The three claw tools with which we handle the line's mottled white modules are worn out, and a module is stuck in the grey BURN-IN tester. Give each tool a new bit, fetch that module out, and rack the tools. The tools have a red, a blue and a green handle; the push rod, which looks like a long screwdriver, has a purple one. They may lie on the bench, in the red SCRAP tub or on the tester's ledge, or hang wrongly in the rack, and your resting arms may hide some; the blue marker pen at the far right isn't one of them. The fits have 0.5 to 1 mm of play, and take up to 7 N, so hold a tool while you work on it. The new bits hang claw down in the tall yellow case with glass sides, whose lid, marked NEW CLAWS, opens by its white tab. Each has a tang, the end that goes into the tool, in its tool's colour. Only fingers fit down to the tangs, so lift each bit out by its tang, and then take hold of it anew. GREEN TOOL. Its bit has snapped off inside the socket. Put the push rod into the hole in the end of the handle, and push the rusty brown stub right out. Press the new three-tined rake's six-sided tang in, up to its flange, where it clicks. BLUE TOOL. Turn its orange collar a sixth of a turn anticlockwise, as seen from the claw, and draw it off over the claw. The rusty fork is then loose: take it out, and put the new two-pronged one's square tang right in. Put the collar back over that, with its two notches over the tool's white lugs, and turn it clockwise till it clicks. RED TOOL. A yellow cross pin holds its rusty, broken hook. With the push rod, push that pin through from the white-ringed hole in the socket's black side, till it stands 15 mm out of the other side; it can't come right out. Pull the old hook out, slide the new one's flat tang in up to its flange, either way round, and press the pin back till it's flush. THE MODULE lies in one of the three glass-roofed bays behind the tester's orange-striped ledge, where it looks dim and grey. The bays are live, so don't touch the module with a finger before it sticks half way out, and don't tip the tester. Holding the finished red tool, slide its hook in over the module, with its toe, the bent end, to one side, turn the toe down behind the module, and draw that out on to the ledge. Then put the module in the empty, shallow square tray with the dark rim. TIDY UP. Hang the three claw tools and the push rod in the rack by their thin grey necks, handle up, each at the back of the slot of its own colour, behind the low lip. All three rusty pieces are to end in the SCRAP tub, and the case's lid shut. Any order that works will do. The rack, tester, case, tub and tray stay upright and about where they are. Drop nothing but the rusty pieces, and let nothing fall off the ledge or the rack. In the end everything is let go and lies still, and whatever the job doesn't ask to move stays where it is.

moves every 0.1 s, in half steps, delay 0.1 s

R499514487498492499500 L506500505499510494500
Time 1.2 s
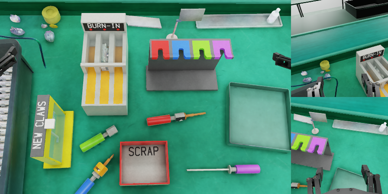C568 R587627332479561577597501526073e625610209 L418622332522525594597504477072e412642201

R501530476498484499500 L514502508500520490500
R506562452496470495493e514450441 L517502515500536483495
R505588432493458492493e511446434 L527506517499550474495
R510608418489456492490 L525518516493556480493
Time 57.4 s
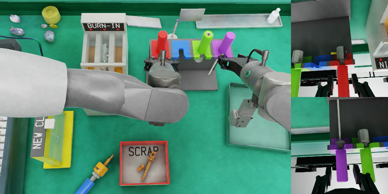C568 R559648341500569572400500500041e617614240 L512653341508574567400504507036e436568283

L506536465481496486500e488508499
L506540458477494483500e488510499
L511542451474492481500e486512499
L512542447474492478500e484512498
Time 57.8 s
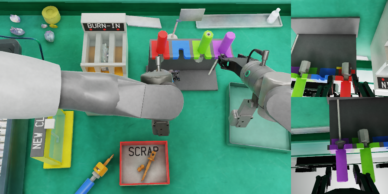C568 R559648341500569572400500500041e617614240 L514659333515582556401516502036e434569282

L516540445472490474500e481512499
L515538442470486473500e480514497
L518532441469482472500e480516497
L519526440467480471500e478514496
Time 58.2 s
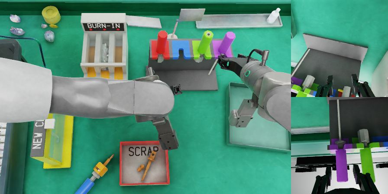C568 R559648341500569572400500500041e617614240 L519667320529588537408537485036e429571282

L520520445468478469500e476514495
L520516450469474467500e475516494
L516512455469470467500e473516493
L511508461470468470500e473516493
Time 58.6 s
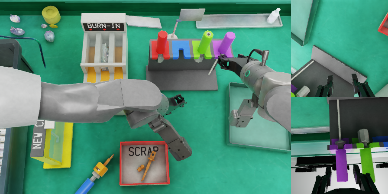C568 R559648341500569572400500500041e617614240 L524669311543587525422550462036e425574281

L507506470470464470500e474518491
L504506478471460471500e473518490
L495508484472458474500e473518490
L487510488472456477500e473518490
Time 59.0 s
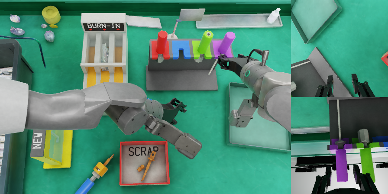C568 R559648341500569572400500500041e617614240 L526669306556580521450553432036e420577279

L476514495473452483500e474518488
L468518499473452485500e474518488
L461522499475450489500e473516485
L450528498475450494500e473516485
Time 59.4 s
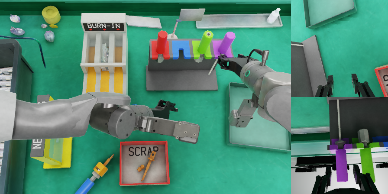C568 R559648341500569572400500500041e617614240 L521671306558577527486542411036e414580276

L443532490475452497500e472516484
L434538489476452499500e473516483
L428542479475454504500e475516484
L424544472476454509500e476514482
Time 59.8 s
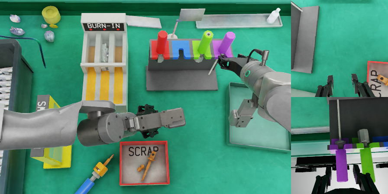C568 R559648341500569572400500500041e617614240 L508677305548581533521525406036e409583273

L423544463475458511500e477514483
L423544453475462511500e476512482
L419542448477464515500e479512482
L421538439474466518500e480512483
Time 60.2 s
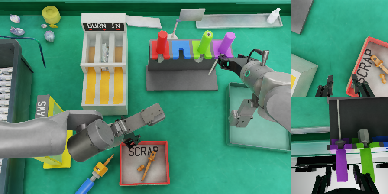C568 R559648341500569572400500500041e617614240 L492686298531590530548512413036e404585270

L426532436474470518500e480512483
L431528435475474517500e480510483
L435522433477476515500e482508484
L439518431478480516500e482508484
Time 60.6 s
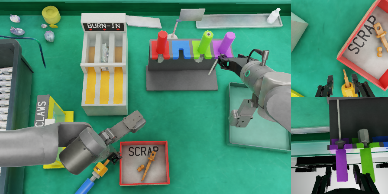C568 R559648341500569572400500500041e617614240 L475692284512598516567504426036e400587266

L442514430478484516500e486508485
L450510433479486515500e488508486
L455506440481488513500e489508487
L463504443482490511500e490506490
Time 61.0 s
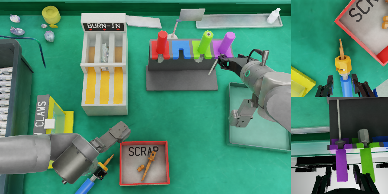C568 R559648341500569572400500500041e617614240 L464694271500600501575501433036e397588263

L468502449485492511500e492506491
L473502455487494511500e493506492
L479500465490496507500e495504494
L486500475492496504500e495502494
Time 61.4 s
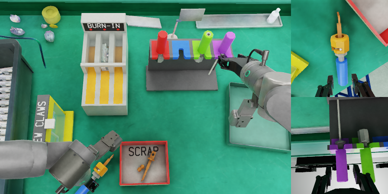C568 R559648341500569572400500500041e617614240 L459694263493600493578501437036e396589262

L492500484e498502496
L497502490e498502499
L498502493
L498502496
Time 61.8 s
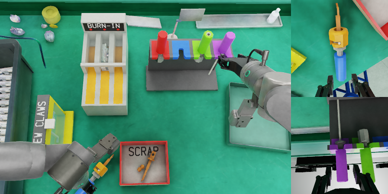C568 R559648341500569572400500500041e617614240 L457694261492599491579500438036e395589261

L498502496
L498502496
L498502496
hold
hold
L501500498500500500507
L500500500500500500507
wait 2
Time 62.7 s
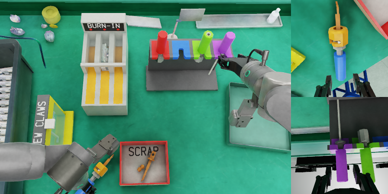C568 R559648341500569572400500500041e617614240 L457694260492599490579500438042e395589261

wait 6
L497522498499500502500
L495542496
L493544492497502500500
L495536494
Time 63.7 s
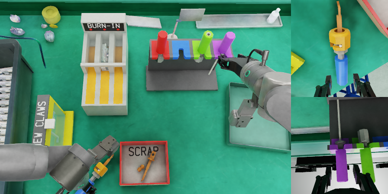C568 R559648341500569572400500500041e617614240 L456699260491599490578500438042e396592262

L496528495
L499522494
L500518497
L500516497
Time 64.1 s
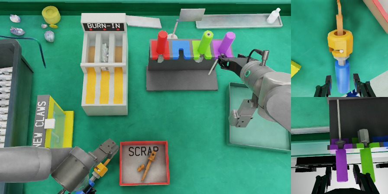C568 R559648341500569572400500500041e617614240 L455705260491599489578500437042e397594262

L500516497
L501512498
L501512498
L501512498
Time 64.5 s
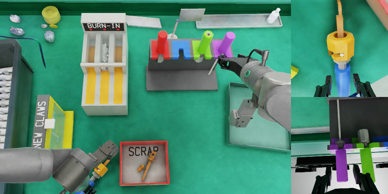C568 R559648341500569572400500500041e617614240 L455707259491599489578500437042e398596262

L500508497499500502460
L501502498499500502460
L503500500500500500471
L503500500500500500475
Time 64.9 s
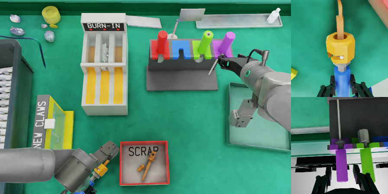C568 R559648341500569572400500500041e617614240 L455709259491599489578500437026e398596262

L503500500500500500475
L503500500500500500475
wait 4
R484504498501498506500 L500484500
R468508494502498511500 L500470500
R432516485504496525505 L501450536512500497490
R402522478506492536505 L502436568524500495490
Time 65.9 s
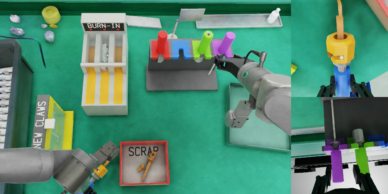C568 R555648341495567574400494499042e616615240 L455705259491599489578500437026e397595262

R391524469506490539506 L521440600535500493490
R389522468506490542500 L541452617540502492490
R387516464508490543505 L557454619540502490490
R388512463510492544500 L562452615538502488490
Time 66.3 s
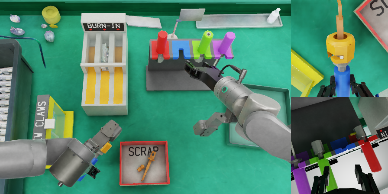C568 R533651336471557577407465491049e613622235 L461695278496599513578511439026e396590262

R403506463509494539500 L565448610538502488490
R418504467508496533500 L569444608538502488490
R445502477506498522500 L573440603537502487490
R466506482502498514500e492510494 L574436599535502486490
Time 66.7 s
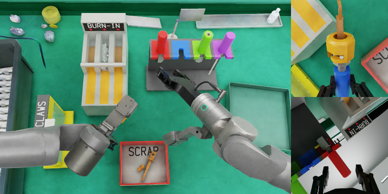C568 R514650331455541580419443484051e609629231 L475685300504592538579520442026e401589267

R485504494501500506500e498502499 L577434594535504486490
R495504496 L577432594536504484490
L571450589531502485490
L562470585527502487490e541500525
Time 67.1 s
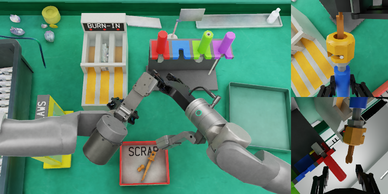C568 R511651329454538580422440483051e608630230 L490673319515579559580526446026e408589272

L542486561519502491490
L522494538511500495490
L509496522
L503498510
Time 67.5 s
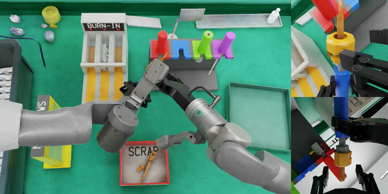C568 R511651329454538580422440483051e608630230 L498670329519571567581527448026e413590275

L499496504
L500494503
L500494503
L499494504
L499496504
L500496503
hold
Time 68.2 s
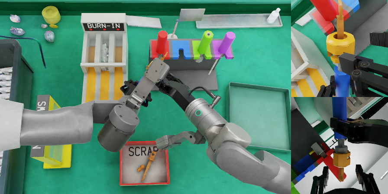C568 R511651329454538580422440483051e608630230 L498670330519571568581527449026e414590275

hold
hold
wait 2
R491506513
R485510524
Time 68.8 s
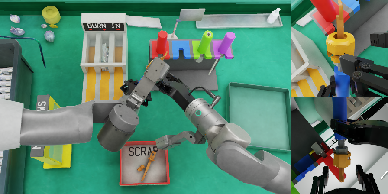C568 R511651329454538580422440483051e607631230 L498670330519571568582527449026e414590275

R486510522
R491508518
R491508516
R494506515
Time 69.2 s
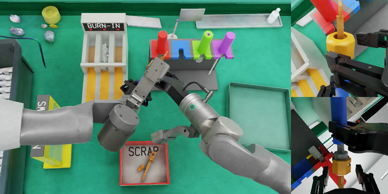C568 R508652333454538580422440483051e604632233 L498670330519571568582527449026e414590275

R493506512
R493506512
R497504508
R497504508
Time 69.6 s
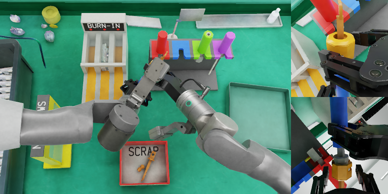C568 R507653336454538580422440483051e602633235 L498670330519571568582527449026e414590275

R496506509
R498504506500500500460
R500502503500500500460
R502502501500500500462
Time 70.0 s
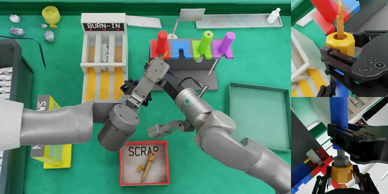C568 R506654337454538580422440483037e601634235 L498670330519571568582527449026e414590275

R502502501500500500465
R502502501500500500465
R500500500500500500465
R500500500
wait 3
R499498502508488506490 L500500500492514494490
R499496502516474512490 L501502498484526488490
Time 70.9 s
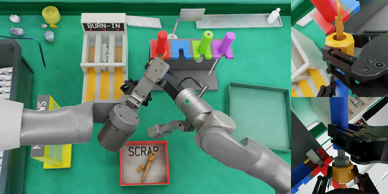C568 R506654337452537579423440481036e602633235 L498670330521571567581526447026e413589275

R500496500519470514490 L500500497481528486490
R500498500519472514490 L501500496479528485490
R500498500519472514490 L500500497481530486490
R500498500518472516490 L500500497481530486490
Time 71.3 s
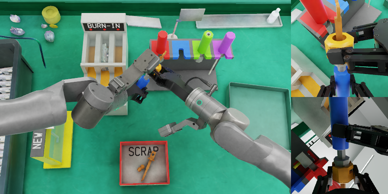C568 R506653337433520571436437457036e607630233 L498670330542576550569509429026e405584270

R500498500518472516490 L500500500482528484490
R502498501519472514490 L500502500482528484490
R500500503508490506490 L498502503489516492490
R502500507495508496490 L496502505
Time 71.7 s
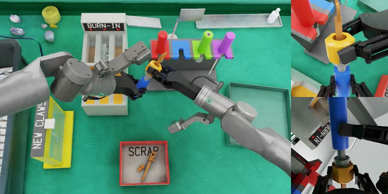C568 R506653336419505558452437439036e607629235 L499669329558576529553492416026e402582269

R505488506495508496490
R511480508
R523464517
R529450524
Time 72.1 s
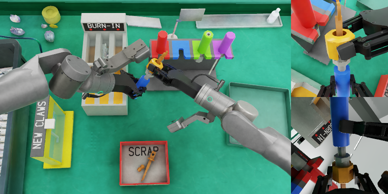C568 R508650338421508561449436442036e608628235 L499669329558576528553491415026e403582269

R533446526
R529450524
R526458522
R515474513
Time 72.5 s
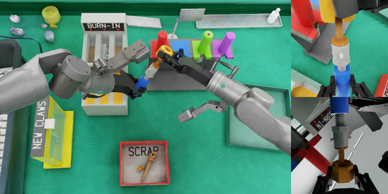C568 R513642342421508561449436442036e611624236 L499670329558576528553491415026e403582269

R511480508
R511480508
R512478511
R510480510
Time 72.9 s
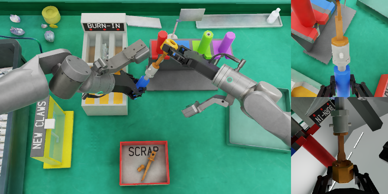C568 R515638344421508561449437442036e612623237 L499670329558576528553491415026e403582269

R510484507
R510486507
R508486506
R508486506
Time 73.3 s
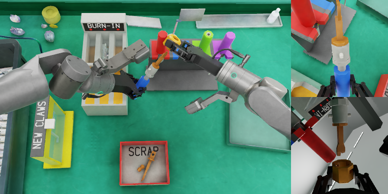C568 R517636346421507561449437442036e613622238 L499670329558576528553491415026e403582269

R508488506
R505492504
R503494502
hold
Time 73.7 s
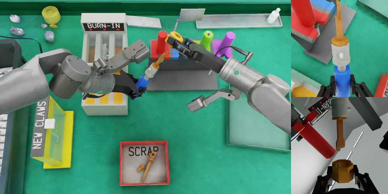C568 R518634346421507561449437442036e613621238 L499670329558576528553491415026e403582269

hold
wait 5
L502502497506508502490
L506504492512518504490
L511506481522536507490
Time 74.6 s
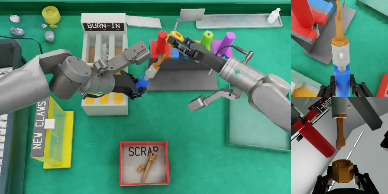C568 R518634346421507561449437442036e613621238 L499670329559576528549495413026e403582269

L515508476533548509490
L514512471535552510490
L515512469532554511490
L515512473533554512490
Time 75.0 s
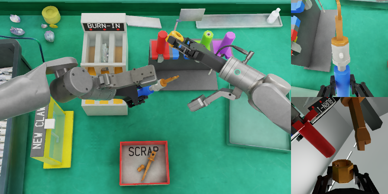C568 R518634346421507561449437442036e613621238 L503673324564574523510522403026e404579270

L515512476535552510490
L513512475535552510490
L512512474535552510490
L513512475536552512490
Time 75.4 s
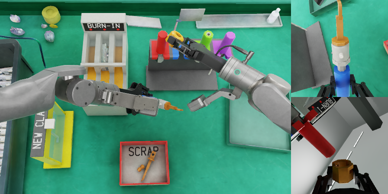C568 R518634346421507561449437442036e613621238 L506675318566573517471546416026e408577272

L512512477536552512490
L515510476535552510490e508508506
L514512478535552510490e505514504
L518510476533552509490
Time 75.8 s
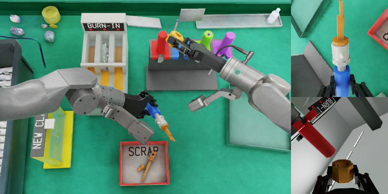C568 R518634346421507561449437442036e613621238 L508677313565575512441560445026e411576274

L518510476535552510490
L515510476535552510490
L512512477535552510490e511508505
L515512476536554512490e506514505
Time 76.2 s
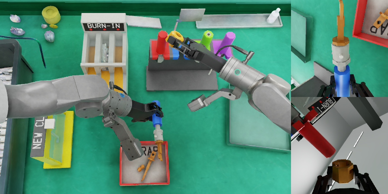C568 R518634346421507561449437442036e613621238 L511681308562579505422562496026e415576277

L519510474534552508490
L520508473534552508490
L515512473535552510490
L516508475536552509490e515502506
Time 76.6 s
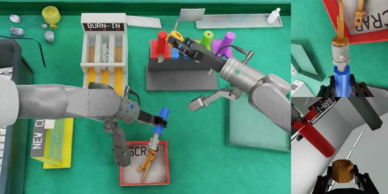C568 R518634346421507561449437442036e613621238 L514683303558581503424553536026e418576278

L516506475537550507490e505508504
L511492468539536491490
L504480464544528478490
L490474453545520469490
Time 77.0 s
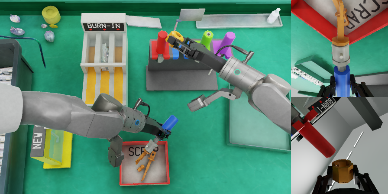C568 R518634346421507561449437442036e613621238 L517683298560579509442536573026e417578277

L487470451546516462490e413550449
L476474448541512458490e409568435
L471476451536510454490
L460480450536510452490
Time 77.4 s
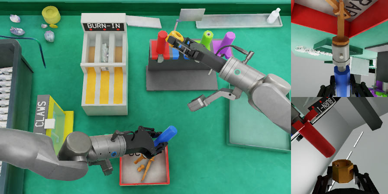C568 R518634346421507561449437442036e613621238 L514674288585547524464518591026e401588266

L448486452534508450490e451578432
L446496458528506456490e463580436
L451496469525504459490
L467498478517504473490
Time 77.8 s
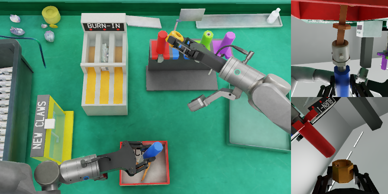C568 R518634346421507561449437442036e613621238 L506671280596514525474507596026e394599257

L479502487509502484490
L494496495504500491490e492524474
Le491516476
L505480506
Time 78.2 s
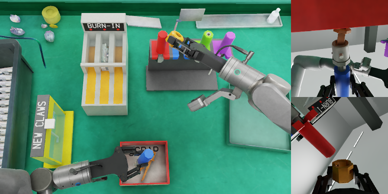C568 R518634346421507561449437442036e613621238 L502671277597502523477504597026e393605253

L516462509
L521450513
L519448514e485488484
L512466511e487496483
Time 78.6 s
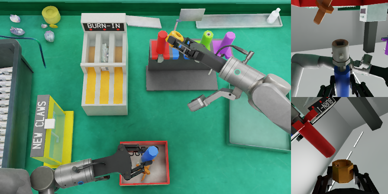C568 R518634346421507561449437442036e613621238 L505665278597503523476504597026e391604251

L502484507
L499496502
L499496502
L499496502
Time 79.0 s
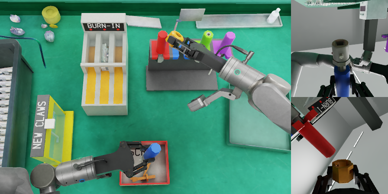C568 R518634346421507561449437442036e613621238 L506662279597502524476504597026e390603250

hold
hold
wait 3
R514510491493506500490
R529520481484510501490
